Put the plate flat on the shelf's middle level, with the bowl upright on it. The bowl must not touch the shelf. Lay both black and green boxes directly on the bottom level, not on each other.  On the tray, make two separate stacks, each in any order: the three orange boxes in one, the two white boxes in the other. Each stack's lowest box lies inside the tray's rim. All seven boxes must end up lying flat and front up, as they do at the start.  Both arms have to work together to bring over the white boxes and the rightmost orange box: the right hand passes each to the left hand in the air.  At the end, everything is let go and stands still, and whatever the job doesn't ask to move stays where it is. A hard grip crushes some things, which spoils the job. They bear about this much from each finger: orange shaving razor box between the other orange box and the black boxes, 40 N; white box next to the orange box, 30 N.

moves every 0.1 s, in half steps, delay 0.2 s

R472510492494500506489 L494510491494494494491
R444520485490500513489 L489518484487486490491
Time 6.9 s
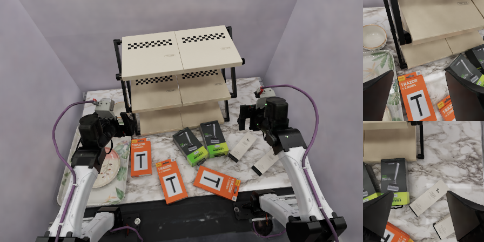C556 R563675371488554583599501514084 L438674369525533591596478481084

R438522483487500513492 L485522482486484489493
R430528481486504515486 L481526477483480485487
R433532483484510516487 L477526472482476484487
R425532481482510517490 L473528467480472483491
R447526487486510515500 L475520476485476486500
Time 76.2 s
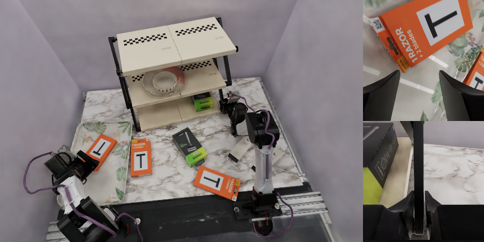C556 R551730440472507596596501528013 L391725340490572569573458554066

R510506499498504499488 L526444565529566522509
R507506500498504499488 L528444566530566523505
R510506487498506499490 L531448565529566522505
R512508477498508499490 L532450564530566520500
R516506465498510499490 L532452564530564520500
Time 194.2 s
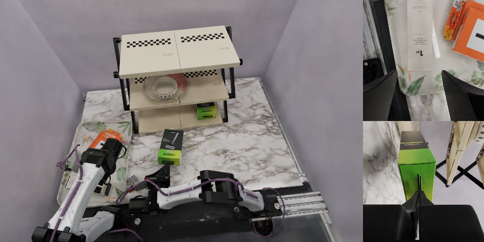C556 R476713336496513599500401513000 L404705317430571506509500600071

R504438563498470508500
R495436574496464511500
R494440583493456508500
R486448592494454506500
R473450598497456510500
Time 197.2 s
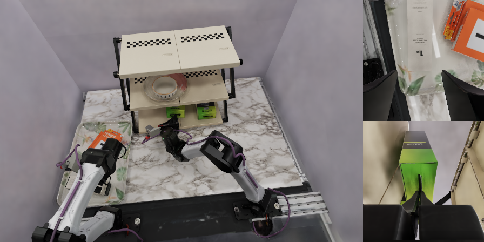C556 R483717402484513598498401513000 L404705317430571506509500600071

R459568487493472500500
R461568488493472500500
R461570488490470501500
R462570486490470501500
R463572484490470501500
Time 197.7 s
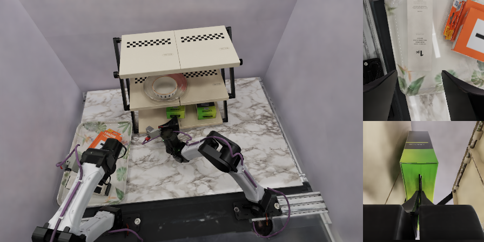C556 R483720403484513598498401513000 L404705317430571506509500600071

R462576482490472501500
R464574483490472501500
R464570483490472501500
R463566484490470501500
R463564484490470501500
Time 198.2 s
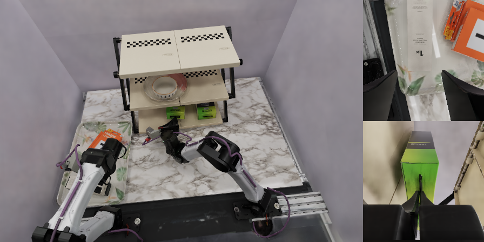C556 R483721402484513598498401513000 L404705317430571506509500600071

R463564484490472501500
R463564484490472501500
R464558486490472501500
R465542488490474501500
R462518493492476505499
R464512494492478505499
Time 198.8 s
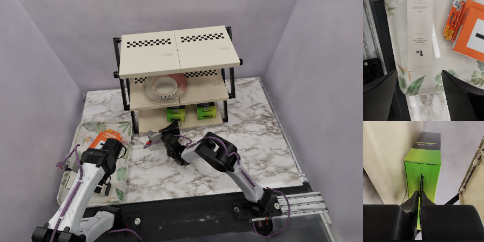C556 R483727401483515597496401515002 L404705317430571506509500600071

R464512494492478505499
R464512494493478503499
R466512494495478501499
R468512495494480499499
R471512494494482499499
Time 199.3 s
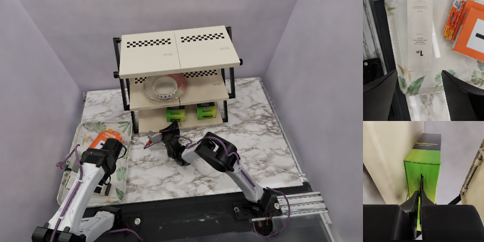C556 R483728401481515597498401515002 L404705317430571506509500600071

R475512494495484497499
R477512495495484497498
R480512495496486495498
R483512494494488494498
R485512493495490492498
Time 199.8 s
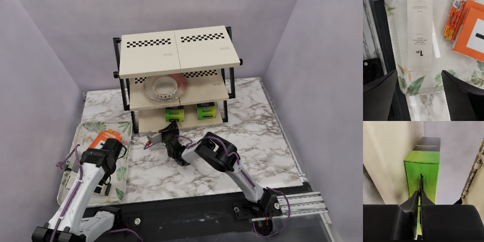C556 R481728401477515596500401515002 L404705317430571506509500600071

R487512494495492492498
R487512494495492492498
R487512494495492492498
R487512494495492492498
R487512494495492492498
R487512494495492492498
R487512494495492492498
R487512494495492492498
R487512494495492492498
R490510497495492492514
R492506498495492492513
R496504500495492492523
R505492503500498493511
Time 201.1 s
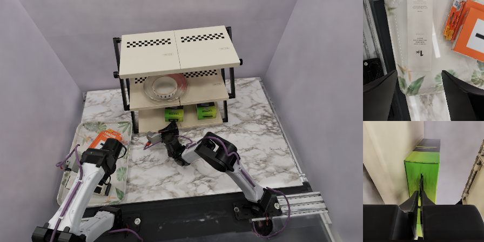C556 R480728401474516595500401516009 L404705317430571506509500600071

R510490503500500493508
R510482506503504495500
R514478488503504495500
R516474470503504495500
R520470451503506495500
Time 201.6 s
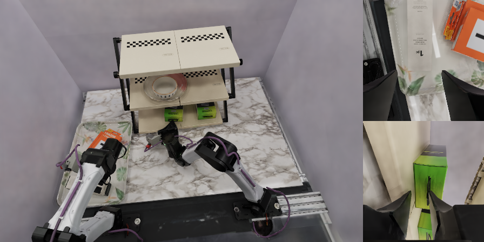C556 R478730400470518594499402519026 L404705317430571506509500600071

R522468441505510496500
R524448433508512495500
R531430430509516496500
R534380436515520502500
R531356472522524513500
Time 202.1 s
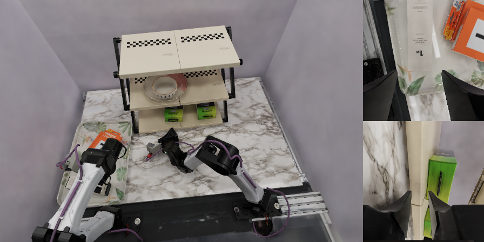C556 R478736388464527589491404525025 L404705317430571506509500600071

R532338475525526517500
R537350473524528514500
R546366458519528507500
R539384470519526507500
R537400492519526507500
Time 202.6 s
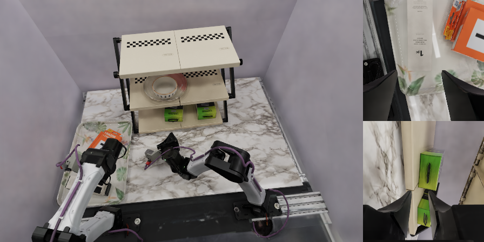C556 R478725376462527589491404525025 L404705317430571506509500600071

R539418512519528507500
R541432520517528506500
R539430521519528507500
R537428520520526510500
R534430521520524510500
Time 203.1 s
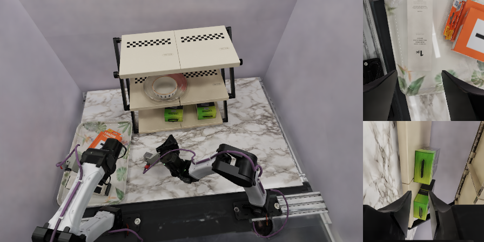C556 R478720371463527589490404525025 L404705317430571506509500600071

R527434517518522509500
R523450512514518508500
R518474509508514502500
R512490507504510500500
R507498504
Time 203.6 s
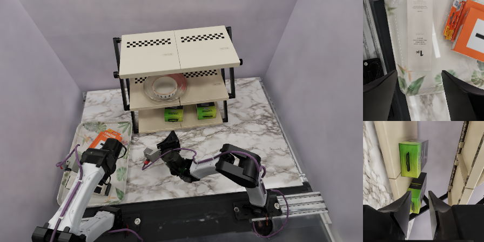C556 R481712373467519593495402519025 L404705317430571506509500600071

R501502503
R498504503
R496504502
R495506501
R497508501
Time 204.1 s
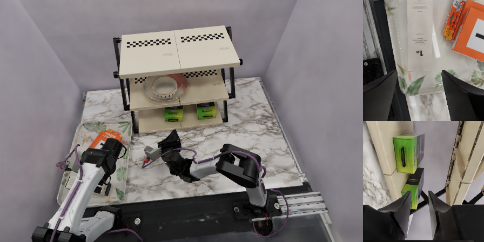C556 R483710373472517594497401517025 L404705317430571506509500600071

R497508501
R497510501
R498510499
R497510498
R497510498
R497510498
R498510499
R498508499
R498508499
R500506500
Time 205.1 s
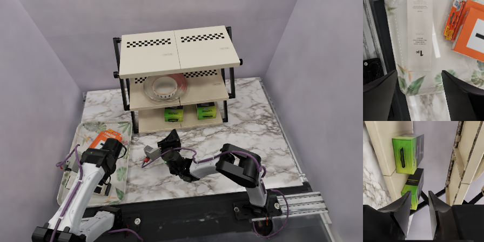C556 R482710374472517594497401516025 L404705317430571506509500600071

hold
hold
hold
hold
hold
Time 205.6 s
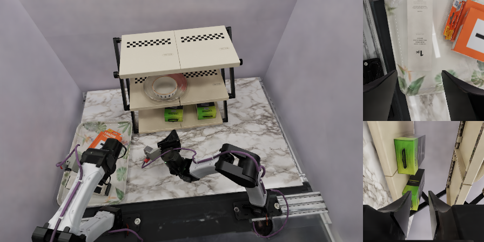C556 R482711374471517594497401517025 L404705317430571506509500600071

done
